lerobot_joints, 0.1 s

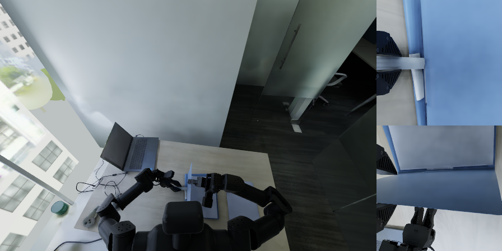R joints -42 -63 41 -143 26 -11 79, 350 -73 222, 37 38 -85, 6 90 43, 44. L joints -41 42 -56 -99 12 26 -62, 395 24 22, -9 -66 -75, -99 14 0, 20. Camera -80 -13 1254, 67 -3 -74, -4 -100 1
{"right_j1.pos": -41.7, "right_j2.pos": -63.3, "right_j3.pos": 41.5, "right_j4.pos": -142.7, "right_j5.pos": 26.2, "right_j6.pos": -11.5, "right_j7.pos": 79.2, "right_grip.pos": 41, "left_j1.pos": -40.5, "left_j2.pos": 42.3, "left_j3.pos": -56.5, "left_j4.pos": -99.0, "left_j5.pos": 12.0, "left_j6.pos": 26.2, "left_j7.pos": -61.7, "left_grip.pos": 18}

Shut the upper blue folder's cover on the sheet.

{"right_j1.pos": -36.6, "right_j2.pos": -74.8, "right_j3.pos": 37.2, "right_j4.pos": -142.9, "right_j5.pos": 24.1, "right_j6.pos": -15.6, "right_j7.pos": 68.1, "right_grip.pos": 42, "left_j1.pos": -40.5, "left_j2.pos": 42.3, "left_j3.pos": -56.5, "left_j4.pos": -99.0, "left_j5.pos": 12.0, "left_j6.pos": 26.2, "left_j7.pos": -61.7, "left_grip.pos": 0}
